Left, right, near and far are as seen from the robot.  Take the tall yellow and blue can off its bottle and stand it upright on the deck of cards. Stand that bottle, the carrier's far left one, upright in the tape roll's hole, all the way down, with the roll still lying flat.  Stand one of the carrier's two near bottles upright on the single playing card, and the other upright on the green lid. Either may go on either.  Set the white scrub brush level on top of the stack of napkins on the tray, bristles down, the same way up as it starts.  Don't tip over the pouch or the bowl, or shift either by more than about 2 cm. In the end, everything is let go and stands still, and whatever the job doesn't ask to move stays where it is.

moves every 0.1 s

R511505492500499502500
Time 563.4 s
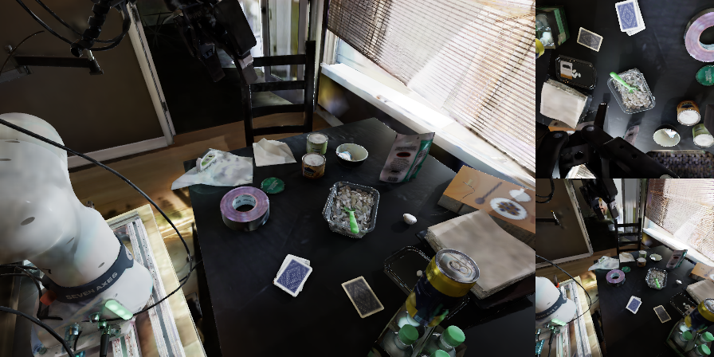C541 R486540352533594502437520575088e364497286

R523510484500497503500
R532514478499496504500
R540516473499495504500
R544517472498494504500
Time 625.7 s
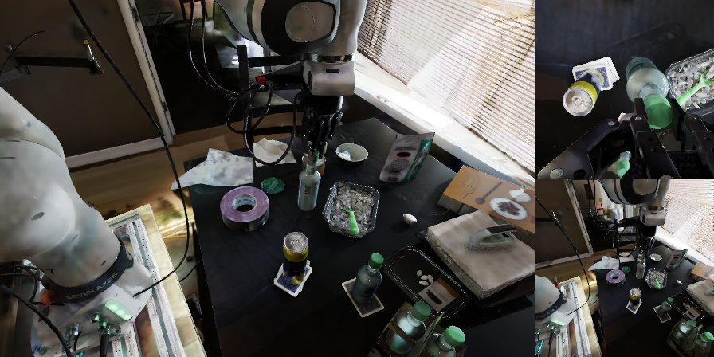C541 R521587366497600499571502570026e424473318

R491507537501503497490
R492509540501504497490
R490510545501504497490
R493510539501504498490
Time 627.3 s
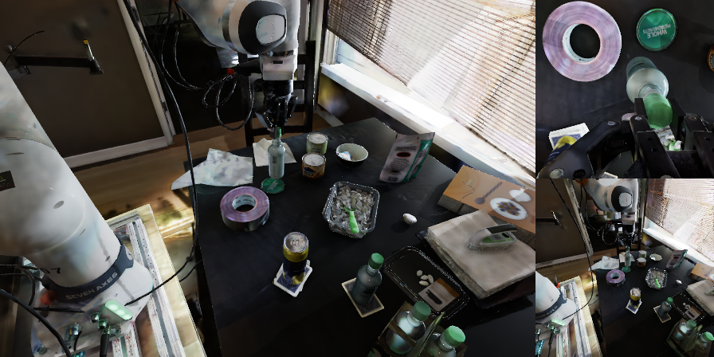C541 R501597408499600499571501571026e430475332

R497519540501504499490
R498525539501504499490
R498528539502503498490
R498536536501503498490
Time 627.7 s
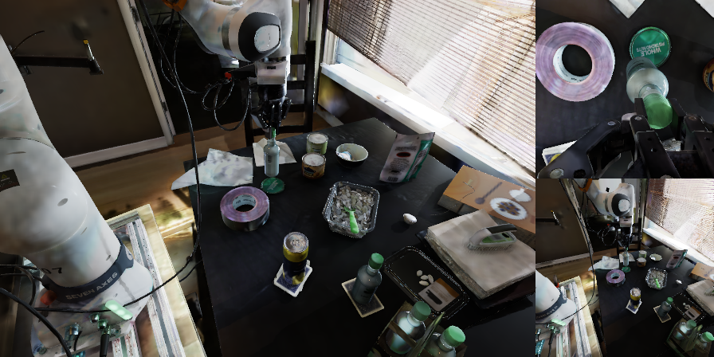C541 R498602416499600499571502570026e433477337

R500538531501503498490
R502537526501503498490
R505528521501503498490
R507524516501503498490
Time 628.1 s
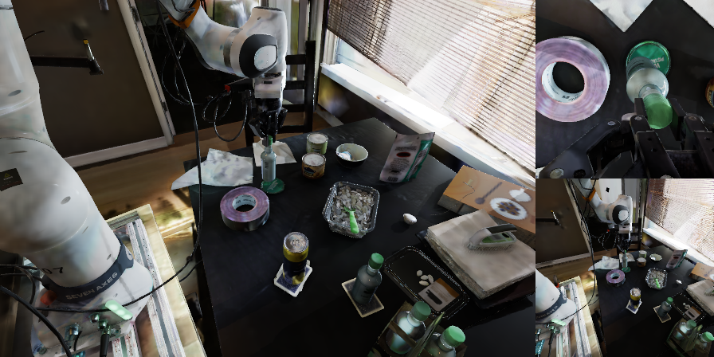C541 R496613422498600500571502570026e438481344

R508520513501503498490
R508518512501503497490
R507516511501503497490
R507515511500502497490
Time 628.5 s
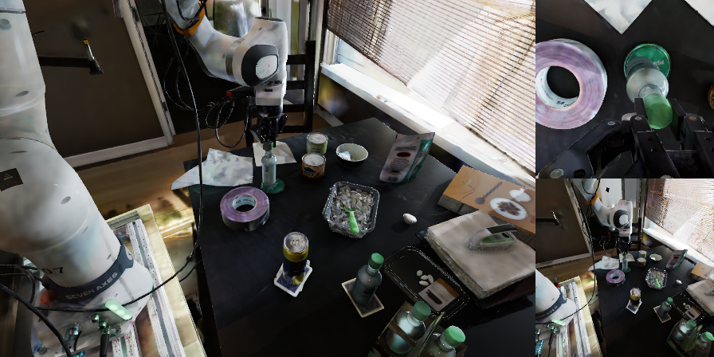C541 R496618422498600500572502570026e440483346

R507514510500502497490
R507513510500502497490
R507513510501502497490
R507512509501502497490
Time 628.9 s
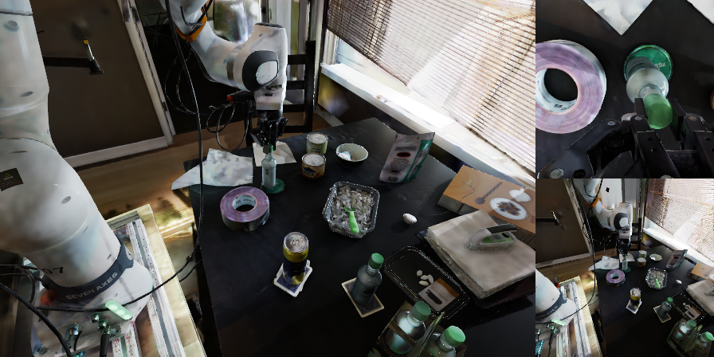C541 R496621423498600500571502570026e441484348

R507509509501502497490
R507506508500502497490
R507504508500502497490
R507503508500502497490
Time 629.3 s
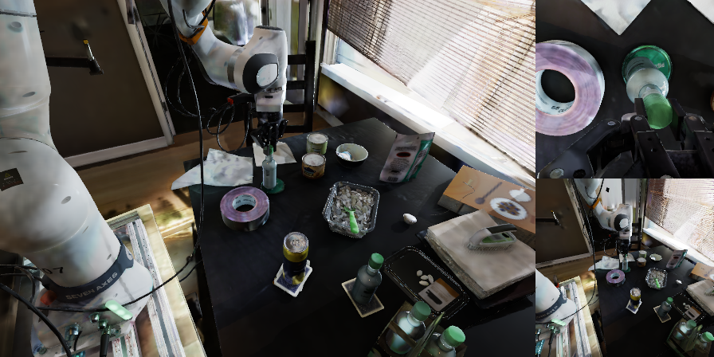C541 R496622423498600500572501570026e442484349

R506503507500502498490
R504503505
R503502502
R502501500
